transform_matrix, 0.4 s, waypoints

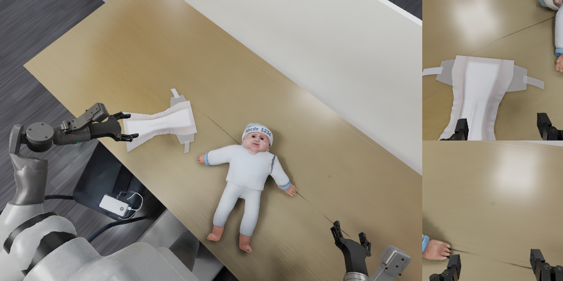R 470 -314 231, 78 25 -58, 30 -96 -2, 72. L 255 435 222, 75 -30 -58, -38 -92 -1, 72. Camera 246 53 937, 21 18 -96, 67 -74 0
right matrix: 0.558 0.295 0.776 0.470 0.158 -0.955 0.250 -0.314 0.815 -0.016 -0.580 0.231; gripper: 0.072
left matrix: 0.537 -0.382 0.752 0.255 -0.231 -0.924 -0.305 0.435 0.812 -0.010 -0.584 0.222; gripper: 0.072

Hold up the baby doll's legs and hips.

left matrix: 0.504 -0.441 0.743 0.273 -0.254 -0.898 -0.360 0.423 0.826 -0.007 -0.564 0.221
